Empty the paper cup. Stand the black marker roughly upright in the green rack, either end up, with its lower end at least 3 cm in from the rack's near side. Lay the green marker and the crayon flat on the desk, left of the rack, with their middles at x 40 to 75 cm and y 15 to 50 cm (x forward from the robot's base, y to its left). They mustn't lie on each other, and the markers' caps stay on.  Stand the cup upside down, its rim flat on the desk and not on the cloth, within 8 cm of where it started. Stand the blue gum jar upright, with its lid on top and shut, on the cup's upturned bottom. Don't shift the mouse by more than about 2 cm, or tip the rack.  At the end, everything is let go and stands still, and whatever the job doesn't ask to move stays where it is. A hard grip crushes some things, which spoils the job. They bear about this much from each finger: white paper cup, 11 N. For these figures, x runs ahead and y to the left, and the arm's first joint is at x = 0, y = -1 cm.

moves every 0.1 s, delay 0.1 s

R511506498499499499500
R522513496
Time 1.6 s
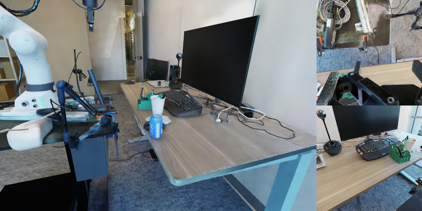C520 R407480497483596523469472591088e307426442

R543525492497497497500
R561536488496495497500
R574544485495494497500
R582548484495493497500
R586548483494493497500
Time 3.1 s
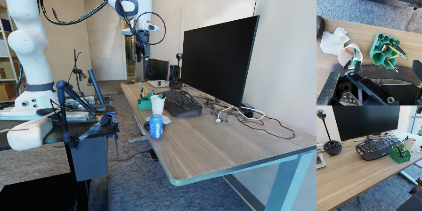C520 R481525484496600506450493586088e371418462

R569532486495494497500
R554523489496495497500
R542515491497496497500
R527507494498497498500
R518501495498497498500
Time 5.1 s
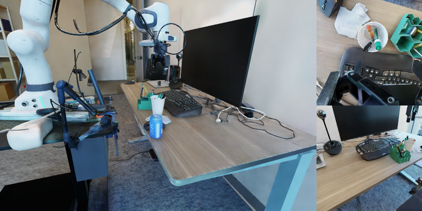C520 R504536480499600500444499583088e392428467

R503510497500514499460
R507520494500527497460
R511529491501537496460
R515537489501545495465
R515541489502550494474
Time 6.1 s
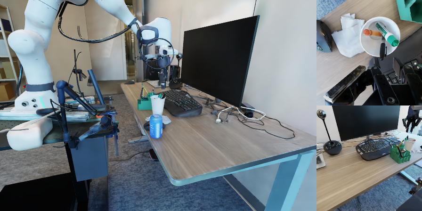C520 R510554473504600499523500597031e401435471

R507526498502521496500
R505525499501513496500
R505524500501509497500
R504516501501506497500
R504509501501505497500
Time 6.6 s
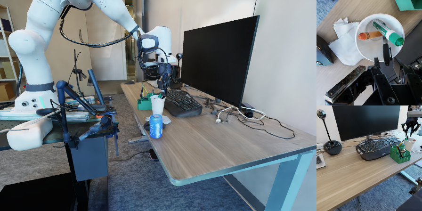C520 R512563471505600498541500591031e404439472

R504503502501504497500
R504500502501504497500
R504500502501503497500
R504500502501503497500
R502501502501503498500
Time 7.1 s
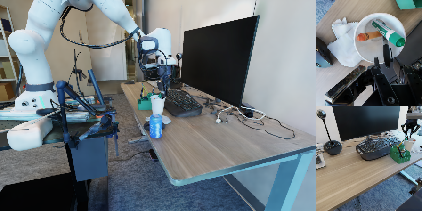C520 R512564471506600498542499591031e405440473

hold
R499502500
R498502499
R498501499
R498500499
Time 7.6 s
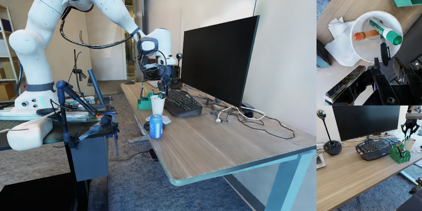C520 R513565472508600499544498590031e405440474

hold
hold
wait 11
R499499500500499500469
R499500500500499500469
R499500500500499500472
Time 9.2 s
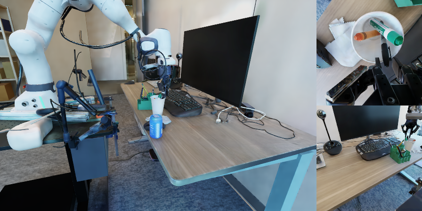C520 R513565472508600499545498589027e405440474

R499500500500499500482
R500500500500499500485
R500500500500499500485
R500500501500500500485
hold
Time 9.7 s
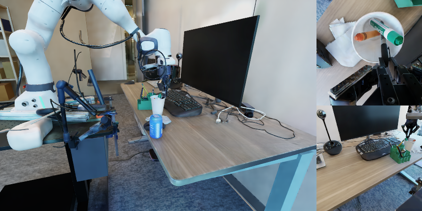C520 R513565472508600499544498590015e405440473

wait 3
R504489498
R508478496
R508459492
R506444488
R503437485499499501490
R500436484
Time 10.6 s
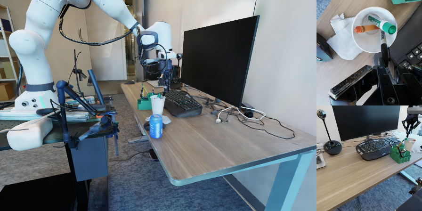C520 R515555471510600500544496590015e402437472

R496446491499493500490
R494456497499489499490
R488467512498477494490
R480474525498468491490
R470482546496459485490
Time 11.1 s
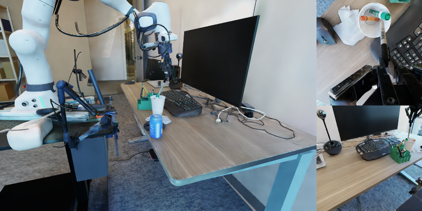C520 R515536471515599502531493595015e393429469

R462487560495453482490
R458495562494454481490
R457500559493457481490
R464506546493466483490
R470510536493472486490
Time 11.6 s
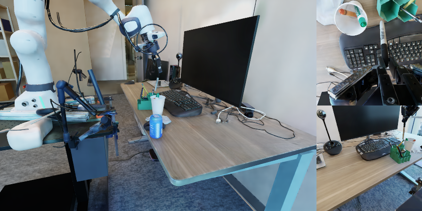C520 R505533492532594510480496598015e380422467

R479513524494482491490
R487514515496489494490
R496508506497495497490
R501503501498498498490
R505500498
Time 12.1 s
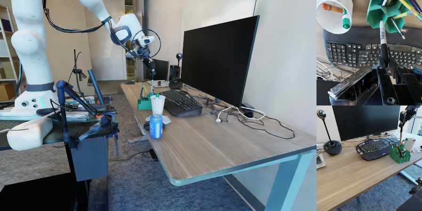C520 R496538503540591514457505590015e376420468

R506498498
R506498498
R506499498
R506499498
R506499498
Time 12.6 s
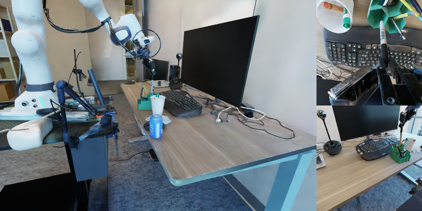C520 R496538503541590513456507590015e376420468

R505499499
R504499501
R503500502
R502501502
R502502501
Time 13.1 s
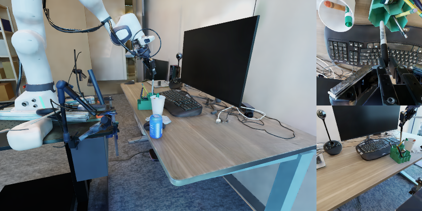C520 R496537503542590513457507590015e376420468

R501503500
R501503499
R501502499
hold
hold
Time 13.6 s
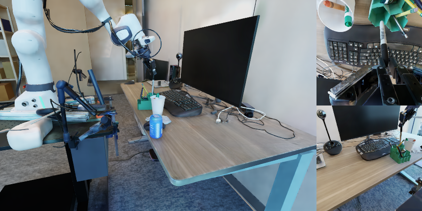C520 R497538503541590513457507590015e377420468

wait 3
R499512500
R499524500
R499540500
R501551500
R501550501
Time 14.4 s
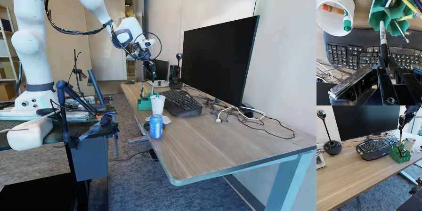C520 R497544503540591512457507590015e380422470

R501545500
R501534500
R502525500
R502518501
R503515501
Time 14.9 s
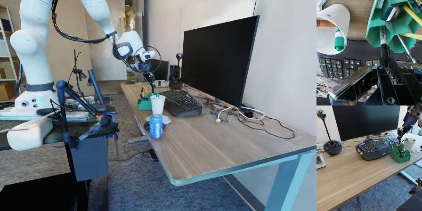C520 R496558503540591511457507590015e389427474

R503510501
R503505501
R503501501
R503500501
R502500500501499499527
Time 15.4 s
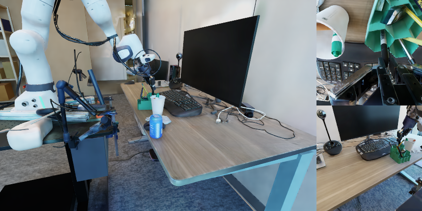C520 R496562503540591512457507590015e392429474

R502500500501499499527
R502500500501499499526
R501500500501499499517
R500500500501499499508
hold
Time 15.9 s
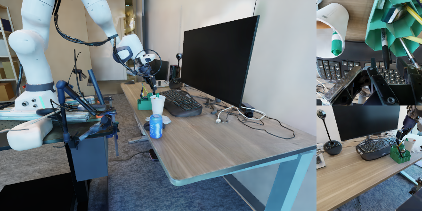C520 R497562503540591513457507590041e393429473

hold
hold
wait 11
R500487500
R500476500
R500470499499499501500
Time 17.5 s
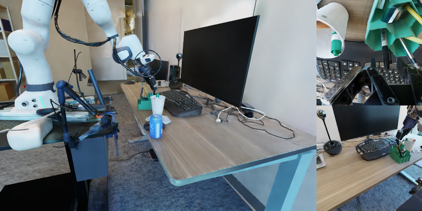C520 R497562503541590514456506590042e392429472

R498468497498497503500
R497474491495490507500
R499480485493485510500
R505486471492476514491
R512490459491470517491
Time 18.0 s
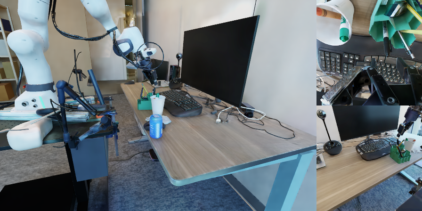C520 R497553501536592514447508585040e388426469

R516495454493467518494
R519499454495467518500
R518507465497470516500
R517515476499474514500
R515521487500481511500
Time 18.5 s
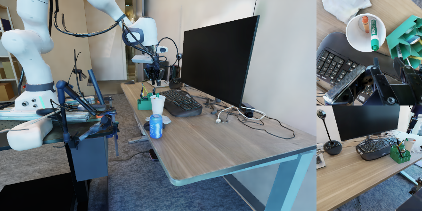C520 R500551483512598515418501558032e391427461

R513522494500487508500
R511517498500492505500
R508510500500496504500
R506504500500498503500
R504501499499499503500
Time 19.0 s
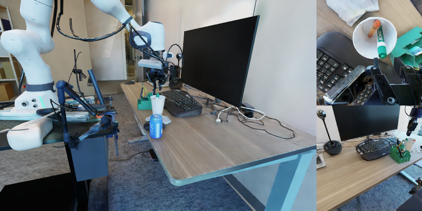C520 R502557481503599516411496545032e398432459

R504500498
R503501498
R503502498
R503503497
R502503497
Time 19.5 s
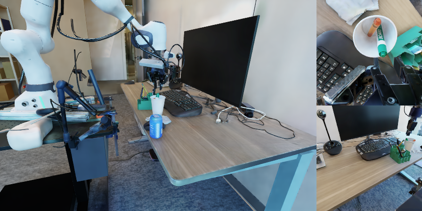C520 R503556481501599516411494545032e399432459

R501502497
hold
hold
hold
R499498500
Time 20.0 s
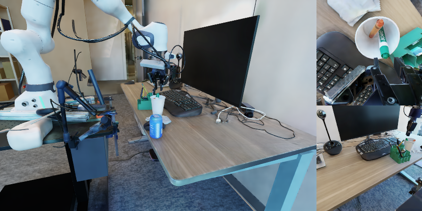C520 R503557480501599516411494544032e400433459

R499498500
R499498500
R499499500
R499499500
R499499500
R499499500
R498499500
R498499500
R498499501
R498499501
R498499500
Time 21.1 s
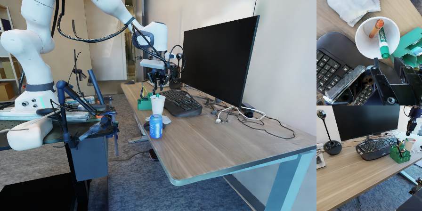C520 R503557480501599515411494545032e400433459

R498499500
hold
hold
hold
hold
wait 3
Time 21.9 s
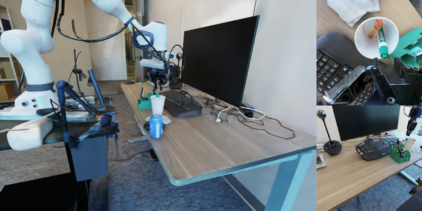C520 R503557480501599515411494545032e399433459

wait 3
R501501500507497498500
R500503500513493497500
R500504499520489495500
R501505497524487494500
R503510500521489494500
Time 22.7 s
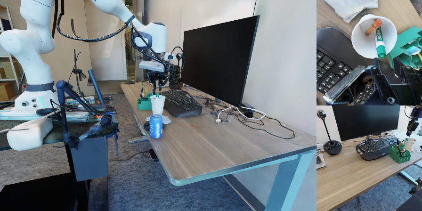C520 R502557481500597526408490539032e399433457

R504516505517491495500
R505520512511494496500
R506522517507496497500
R508517515505498497500
R510511511504499497500
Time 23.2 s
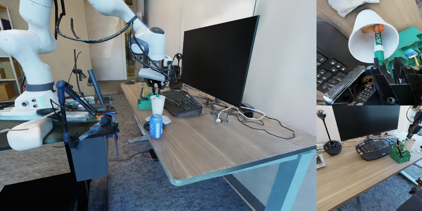C520 R500562481500592539405487529032e401435451

R511506506503500497500
R511504503503500497500
R512504503503500497500
R512504503503500497500
R511504503503500497500
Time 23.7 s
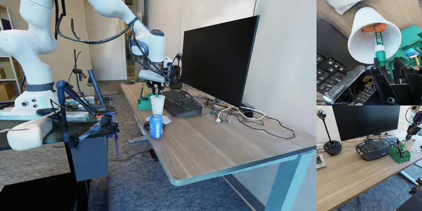C520 R500563482500592540405488529032e402436451

R509503502502500498500
R506502501
R504500500
R502499500
hold
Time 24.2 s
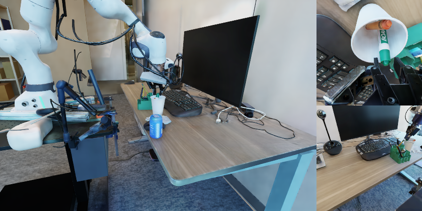C520 R503564483502591542405489528032e403437450

hold
R498499500
R498499500
R498499500
R498499500
R498499500
R498499500
R498499500
R498499500
R498499500
R498499500
R498499500
R498499500
R498499500500500500467
R498499500500500500467
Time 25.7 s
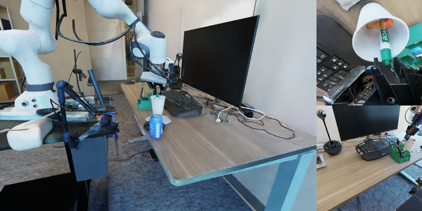C520 R503564483502591542405489528031e403437450

R498499500500500500470
R498499500500500500480
R498499500500500500482
R498499500500500500482
R498500500500500500482
hold
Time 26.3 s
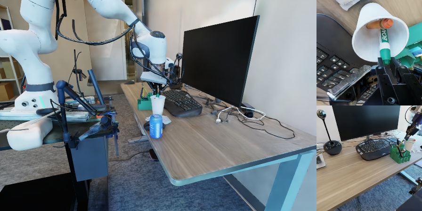C520 R503564483502591542405489528018e403437450

hold
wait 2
R502489501
R504478503
R506460502
R507446500
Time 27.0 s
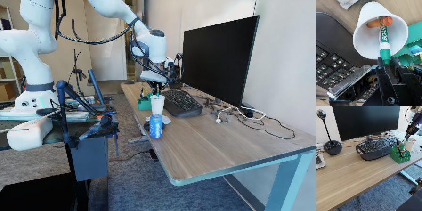C520 R503561483503591542405490528018e402436450

R509435496
R509430492
R508439490499502502490
R507449489499502503490
R505462493499506507490
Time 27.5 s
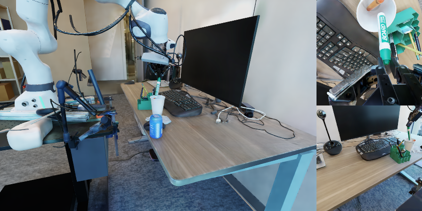C520 R504538483504590544404490528018e394429452

R503471497499509510490
R499477508499518518490
R495479518498526524490
R489485535497535532490
R485490548495540537490
